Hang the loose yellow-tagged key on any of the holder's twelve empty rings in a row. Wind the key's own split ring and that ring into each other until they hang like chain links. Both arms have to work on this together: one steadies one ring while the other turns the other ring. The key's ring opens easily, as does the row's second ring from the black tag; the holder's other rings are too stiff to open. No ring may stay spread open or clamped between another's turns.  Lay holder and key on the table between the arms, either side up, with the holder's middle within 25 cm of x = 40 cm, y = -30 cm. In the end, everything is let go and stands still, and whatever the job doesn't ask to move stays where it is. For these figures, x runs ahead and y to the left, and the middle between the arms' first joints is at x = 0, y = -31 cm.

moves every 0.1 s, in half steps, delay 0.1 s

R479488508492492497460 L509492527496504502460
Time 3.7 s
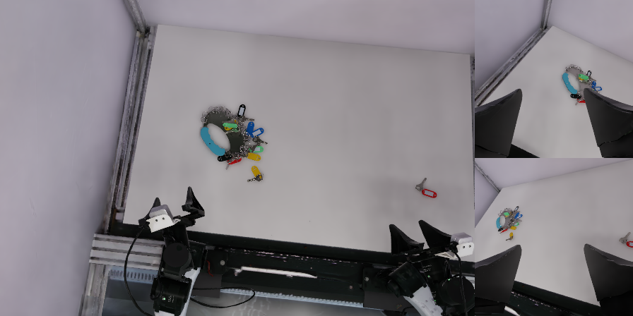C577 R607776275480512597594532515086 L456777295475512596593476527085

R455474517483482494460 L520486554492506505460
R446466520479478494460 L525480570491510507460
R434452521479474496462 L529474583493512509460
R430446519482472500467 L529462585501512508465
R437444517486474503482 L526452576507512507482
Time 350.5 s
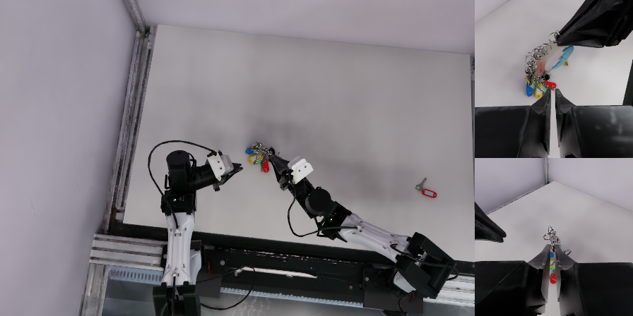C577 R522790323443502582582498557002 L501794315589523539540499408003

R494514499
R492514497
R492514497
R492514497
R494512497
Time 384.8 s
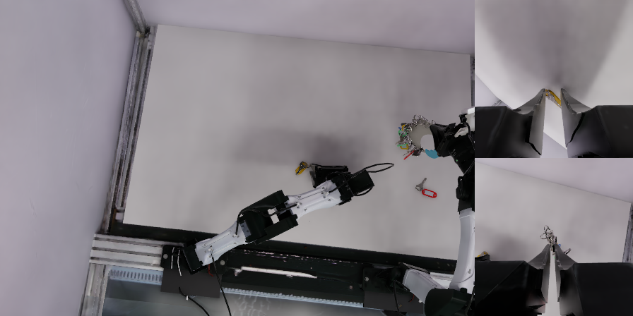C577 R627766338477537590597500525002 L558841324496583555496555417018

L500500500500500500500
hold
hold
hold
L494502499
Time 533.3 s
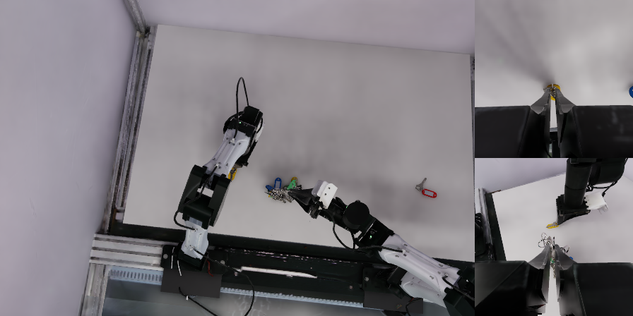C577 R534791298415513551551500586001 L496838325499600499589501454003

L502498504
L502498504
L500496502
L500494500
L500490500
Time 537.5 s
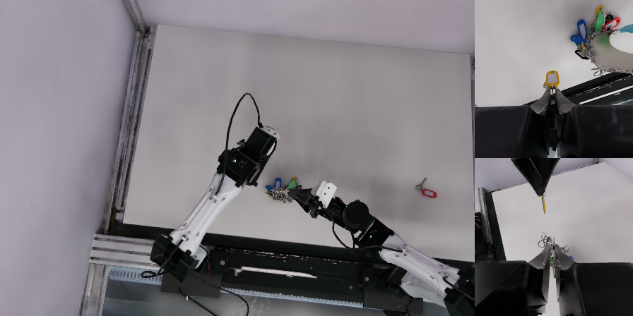C577 R534791299415514550551500586001 L507791307517595527586499449003

R500494500 L525498465514494495497
R500494500 L535496468519494490497
R500494500 L540498474523492488497
R498494500 L549502471529494487497
R500494500 L557498470532496483497
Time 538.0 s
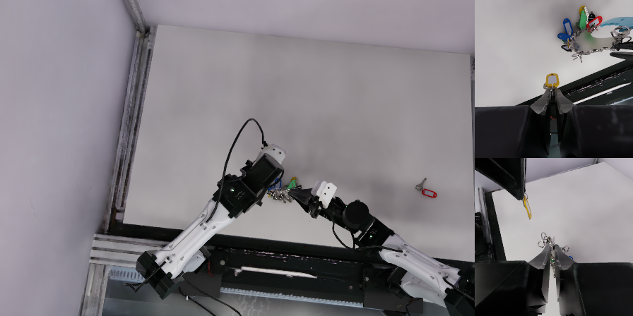C577 R534791299415514550551500586001 L511788297522591536585500448003

R500494500 L555502486536492480497
R500494500 L552510497536490480497
R498494500 L553514509536488480497
R498494500 L554514515536490478497
R498494502 L551512523538490478497
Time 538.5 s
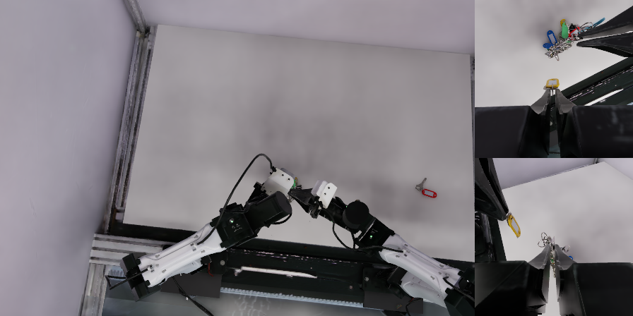C577 R534791298415514550551500586001 L519788289533578552583502445003

R500494502 L547512527538490476497
R500494502 L545510529534490478497
R498494500 L544508534530492479497
R498494500 L542506534523492486497
R498496500 L538508534517492488497
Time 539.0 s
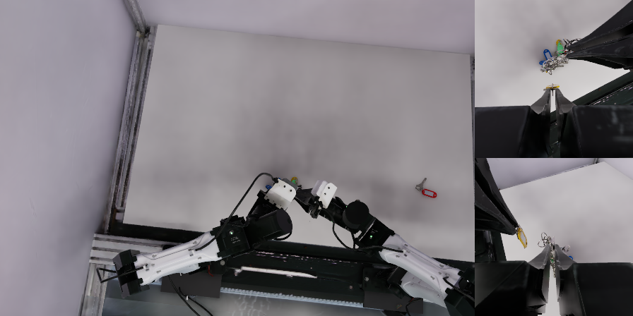C577 R534791298415514550551500586001 L524790291540565564584502446003

R498494502 L531506527511494493497
R498496502 L529512525508496497497
R498494502 L525518526506498501497
R498496500 L523520526506498503497
R498496500 L521520524506498503497
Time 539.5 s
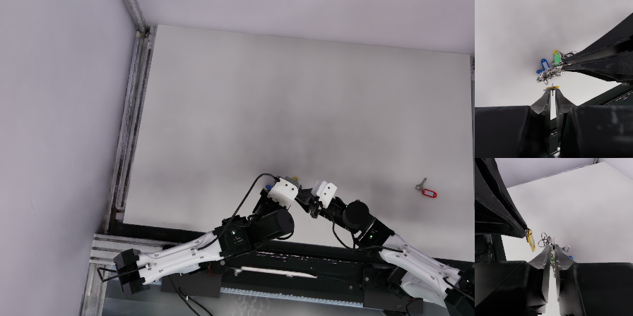C577 R534791298415514550551500586001 L527789292542562567585500447003

R498496500 L518518522
R500496502 L516518518
R500496502 L514518519
R500496502 L512518517
R498496500 L512518517
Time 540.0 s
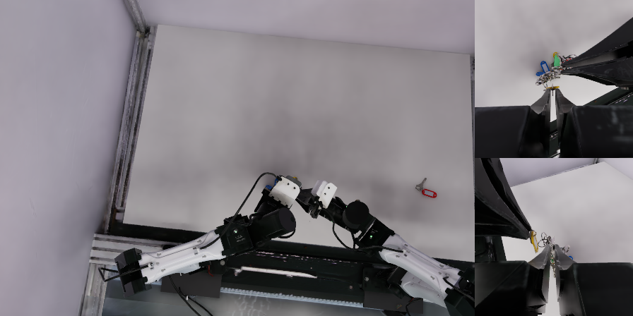C577 R534791298415514550551500586001 L528789293542561567585500447003

R498496500 L510518515
R498496500 L507510509
R498496500 L505500508
R500496502 L502496504
R500496502
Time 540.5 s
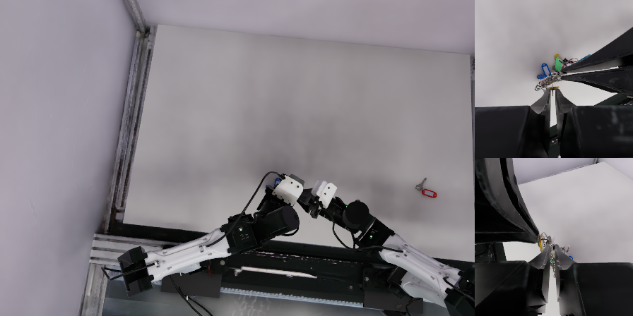C577 R534791298415514550551500586001 L529792295541560569585502448003

R500496502
R498496500
R498496500
R498496500
R500496502
R500496502
R498496500
R498496500
R498496500
R500496502
R500496502
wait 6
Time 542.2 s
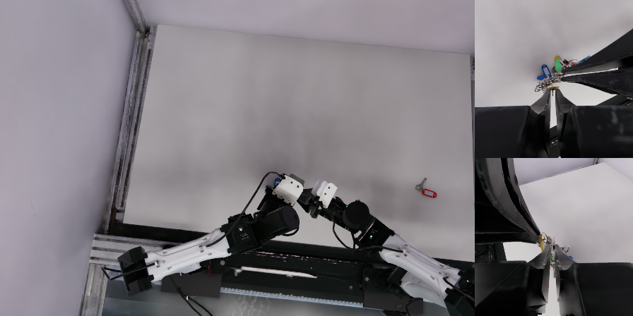C577 R534790299415514551551500586001 L529792295540560569585503448003

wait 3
L502498502
L502500502
L502500504
L505500508
L505500510
L509502509
L511502509
L515500507
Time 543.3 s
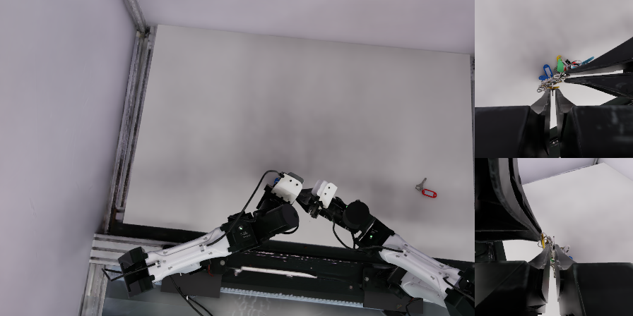C577 R534790299415514551551500586001 L528792297539561569586503449003

L515498509
L517496508500504496497
L515494507500504496497
L515494505502504496497
L516490502501504494497
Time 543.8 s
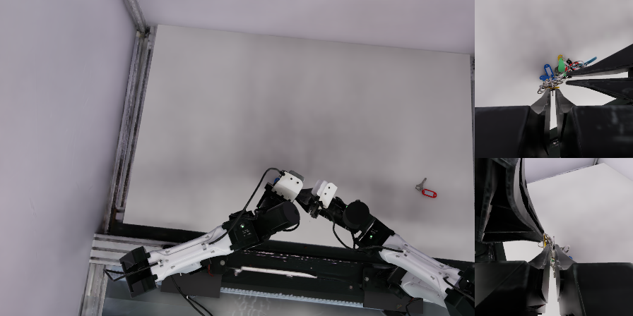C577 R534790299415514551551500586001 L528793297538562569586504449003

L516490502501504494497
L514490503501504494497
L512492503502504496497
L510494503
L506494503
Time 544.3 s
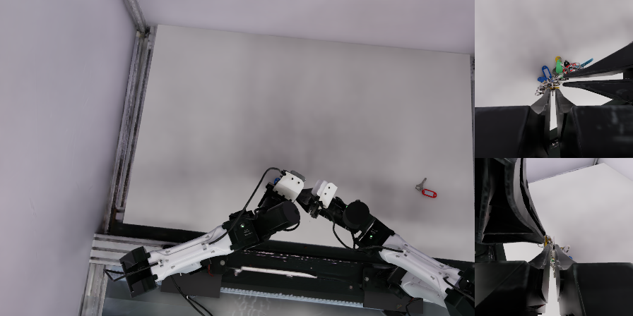C577 R534790299415514551551500586001 L530793297540561568585502448003

L504496502
L500496502
L500494500
L500494500
L500494500
L500496500
L500494500
L500496500
L500496500
L500496500
L500496500
L500496500
L500496500
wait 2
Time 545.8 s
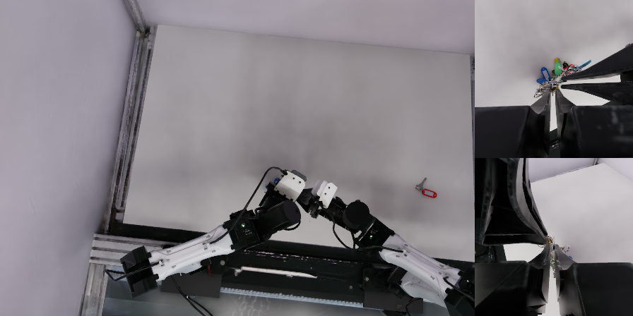C577 R534790299415514551551500586001 L531792298541561568585502447003

hold
hold
hold
L498500500502502502497
L496500500502502504497
L496500500503504506497
L496500500503504506497
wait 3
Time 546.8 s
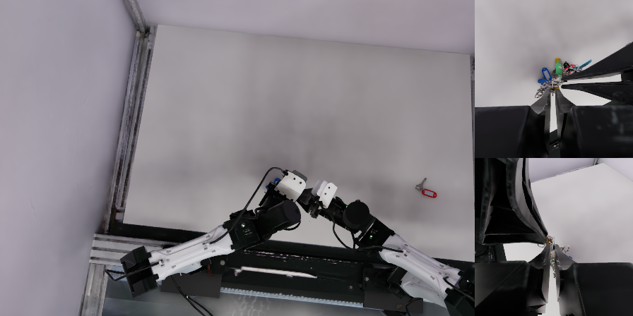C577 R534790299415514551551500586001 L530792298541561568584504446003

hold
hold
hold
hold
hold
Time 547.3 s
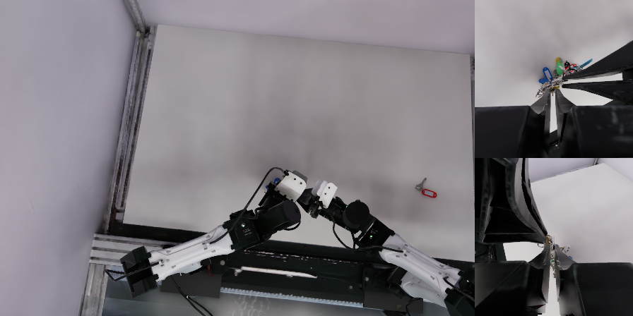C577 R533790298415514550551500586001 L530792298540561568584505446003

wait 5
R498500498
R498500496
R495500494500498500500
R495500494
R495500494
R495500492500498500500
R495500492
R495500492
R495500492
R495500492
R495500494
R498500496
hold
hold
hold
hold
R498500496
R498500496
R497500494500496500500
R495500492
R495500492
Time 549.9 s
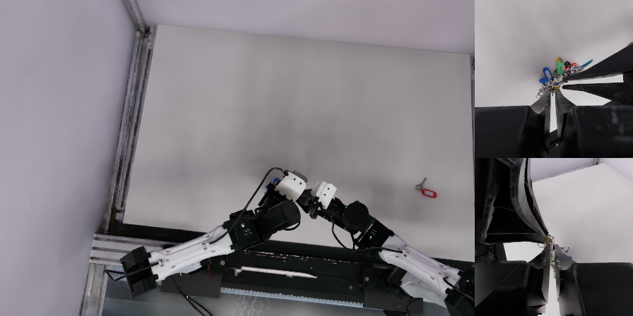C577 R533790298415514551551499586001 L530793298540562568584506446003

R495500492
R495500492
R495500492
R495500492
R495500492
R495500492
R495502494
R500500498 L506496501
R505500506 L506498499
R505500506 L506498499
R505500506 L506498499
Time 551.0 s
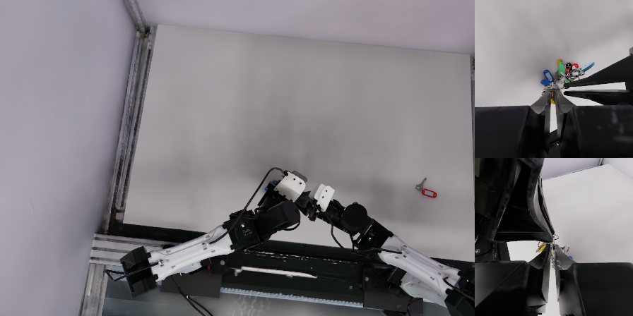C577 R532790296413514548549500587001 L529793298539562568584506446003

R505500506 L506498499
R505500506 L506498499
R504500504 L504498500
L502498502
L500500502
L498500502
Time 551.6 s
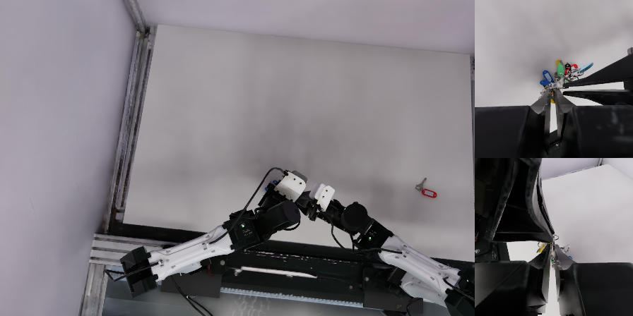C577 R532790297414514549549500587001 L530792298540561568584505446003

L494502503
R502500502 L492502503
R504502504 L492502501
R505502506 L490500501
R505502506498502500500 L490500499
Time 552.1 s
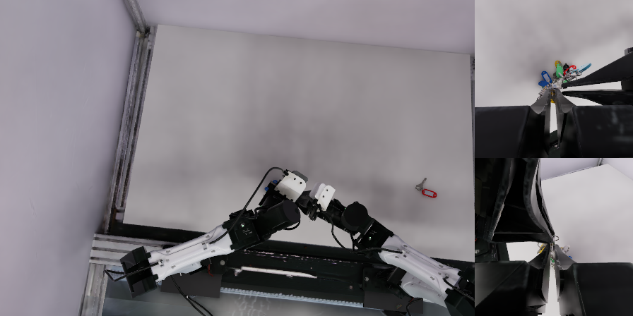C577 R532790297414514548549500587001 L530792298541561568584504445003

R507502507 L488502499500510502497
R507502509 L486502499500518502497
R509502511500506498500 L486502499498526502497
R509504513498506498500 L487508495498532502497
R509504511500506498500 L489522491497536506497
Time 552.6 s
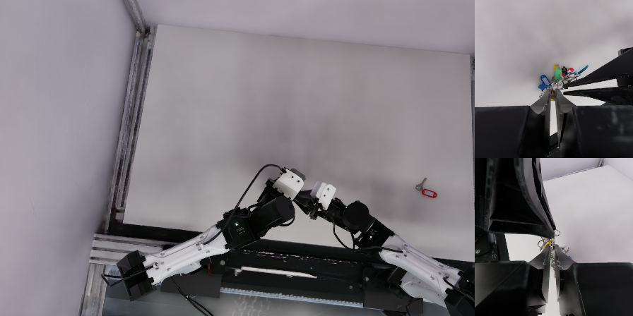C577 R532790297413513548548500588001 L530787300549557566580501440003

R509504511500506498500 L489536489495540511497
R509504511500508498500 L489542487493540515497
R509504511500508498500 L488544485493542515497
R509504511500508498500 L490544483493542513497
R509504511500506498500 L490544481493542513497
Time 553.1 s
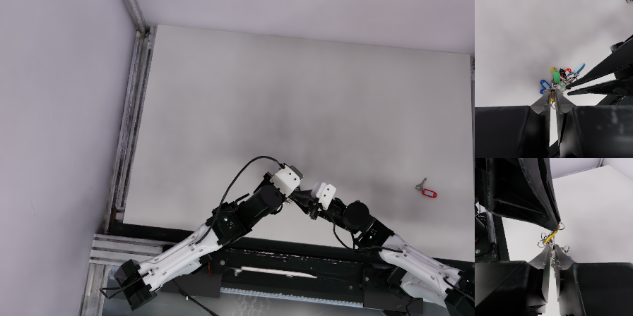C577 R532790297413513548548500588001 L529787301561557556567501426003

R507504509498506498500 L490542479493538511497
R507504509 L492542479493536511497
R505504506 L492542477493532511497
R502504502 L492542479493530511497
R502504502 L492542479491522511497
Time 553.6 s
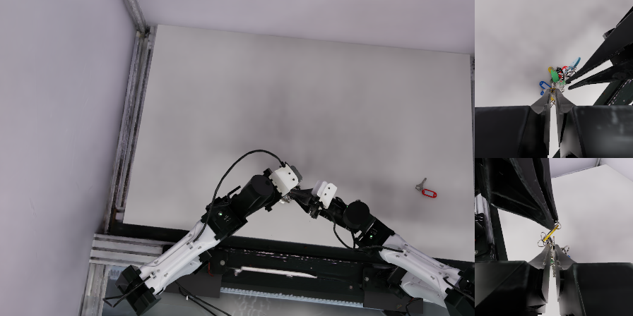C577 R533790298414513549550500587001 L529787301569556545554501416003

L492542479491516511497
L492544479491512511497
L490544481491508511497
L488544483489506511497
L488540485491504509497
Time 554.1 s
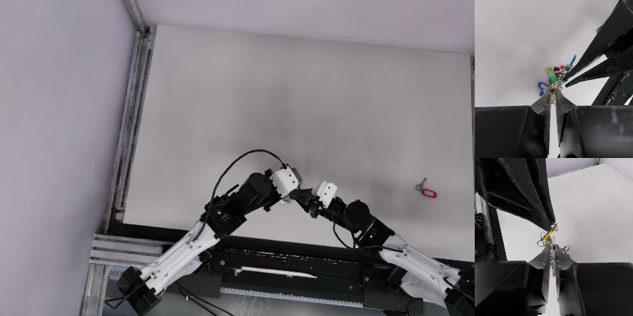C577 R533790298414514550550500586001 L529788300571557542550502413003

L489528489493502507497
L491520493495502507497
L493510495
L496504498
hold
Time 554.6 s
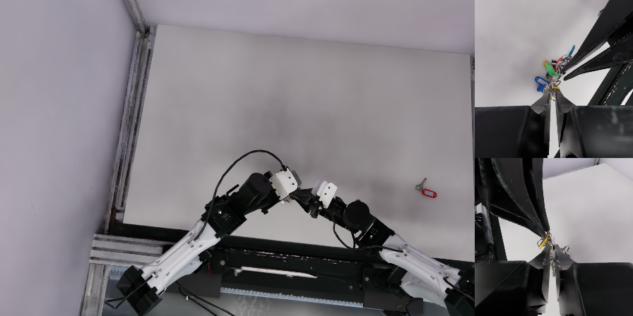C577 R534790298414514550550500586001 L528792298570561538548500412003

hold
hold
hold
hold
hold
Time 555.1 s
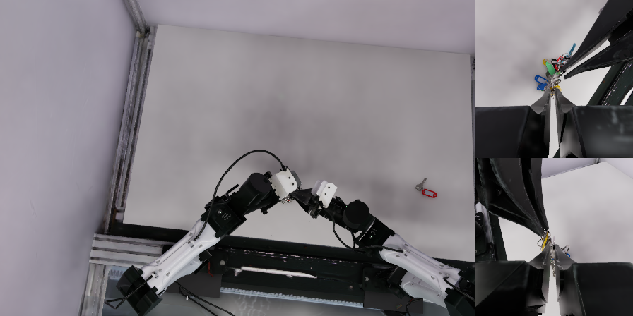C577 R534791298415514550550501586001 L528793298569561538548500412003

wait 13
L502496500
L504496502
L504496502
L506496501
L506492501
L508492501
L508490501
L508490501
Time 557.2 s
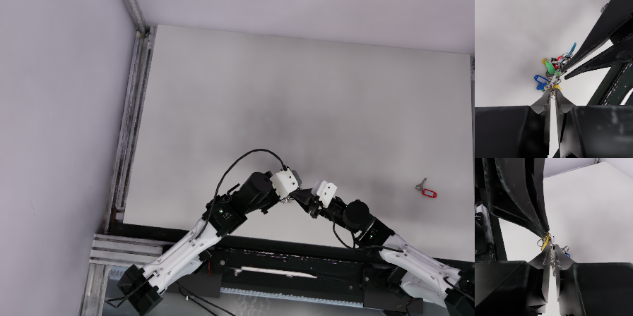C577 R534791298415514550550501586001 L528794298569562537548500412003

L506488501
L506486501
L504486502
L504486502
L504486504
L504488502
L504492502
L502496500
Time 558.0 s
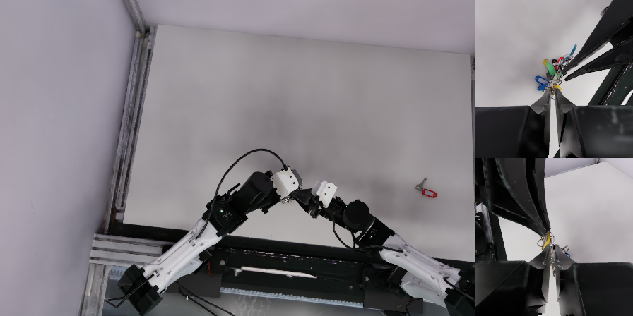C577 R534791298415514550550501586001 L528793298569562538548501412003

hold
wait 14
L502500500498498498497
L502502498
L502500498496498498497
L502502498496498498497
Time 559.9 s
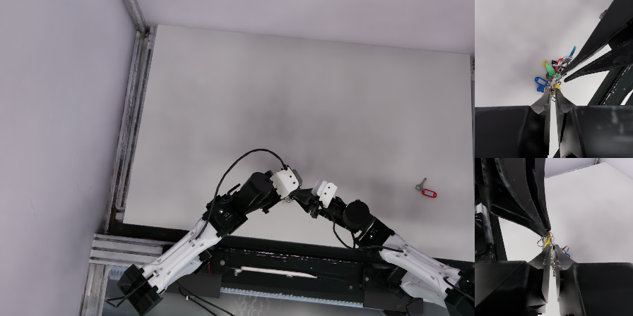C577 R534790298414514550550501586001 L529792298569561538549500413003

hold
hold
hold
hold
hold
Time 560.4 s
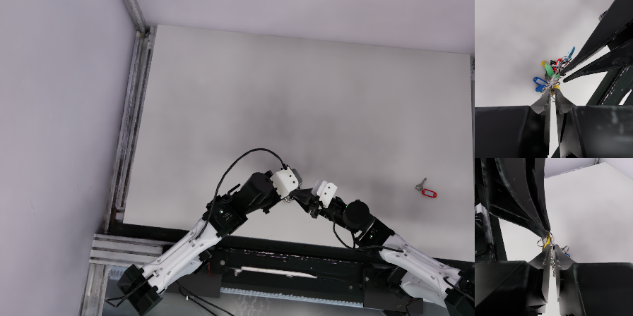C577 R533790298415514550551500586001 L529792298569561538549498413003

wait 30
R498500498
hold
R498500496
R495500494
R495500494
R498500496500498500500
R498500496
R498500496
R498500496
R498500496
R498500496
R498500496
hold
hold
hold
hold
R498500496
R498500496
R497500494
R497500494
R498500496
R498500496
R497500494
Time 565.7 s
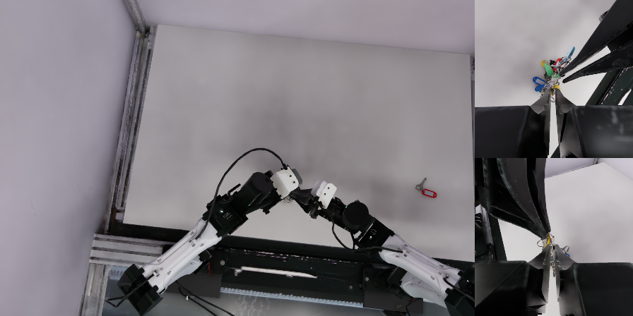C577 R533790298415514551551500586001 L529792298569562538549498413003

R498500496
R498500496
R498500496
R498500496
R498500496
R498500496
R498500496
R498500496
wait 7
R498500496
R498500496500496500500
R497500494
R497500494
R497500494
R497500494
R497500494
R497500494
R497500494
R497500494
R497500494
R497500494
R498500496
R498500496
R497500494
R497500494
R495500494
R495500492
R495500492
R495500492
R495500492
R495500492
R495500494
R495500492
R495500492
R495500492
R495500494
R495500494
R495498494
R495500492
R495500492
R495500492
R495500490
R495498490 L502496502
R495498492 L502496502
R495498492 L502496502
R495498494 L502496502
R495498494 L502496502
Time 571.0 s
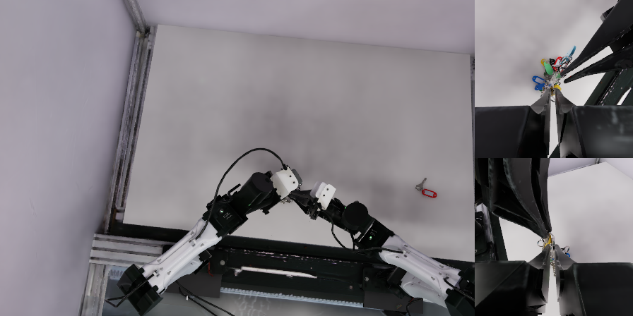C577 R533791297414515550550499587001 L528793298569562537549498413003

R495498494 L502496502
R495498494 L502496504
R495498494 L502496504
R495498494 L502496502500498498497
R495498494 L504496502
R495498494 L504496502
R495498494 L502496502
R495498494 L502496502
R495498494 L504496502
R495498494 L504496502
R495498494 L502496502
R495498494 L502496502
R495498494 L502496502
R495498494 L502496502
R495498494 L502496502
R495498494 L502496502
R495498494 L502496502
R493498493 L502496502
R493498493500496502500 L502496502
R493498493 L504496502
R493498493 L504496502
R493498493 L502496502
hold
R515500527500516500500 L498504496
R520500538502522500500 L493508493494498503497
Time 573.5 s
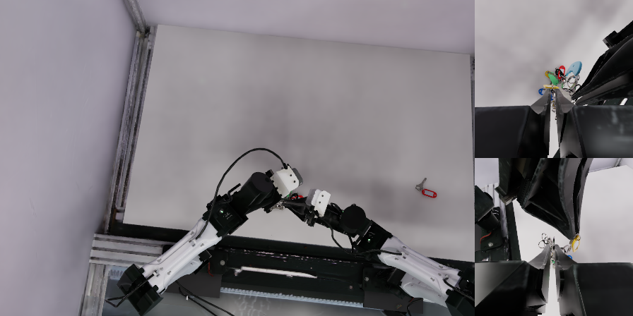C577 R529790291409514539539501592001 L530791299571559539550498413003

R520502538502522500500 L493510493494498503497
R520502534502520500500 L491510495494498505497
R517502528500516498500 L491510495
R512506517500512498500 L491508495
R505506510500506498500 L494506497
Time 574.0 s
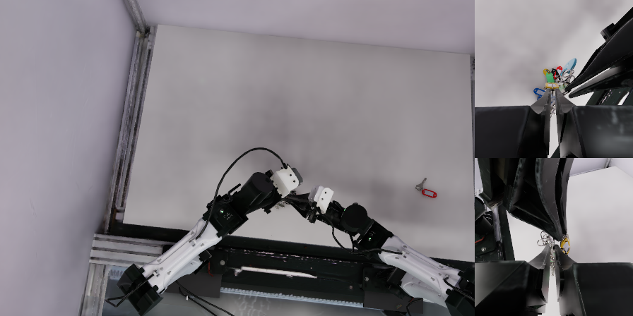C577 R531790294412513545545500589001 L530791298570560539550497414003

R504506504 L496504496
R502506502 L498502496
R502506500
R502506500
R500506500
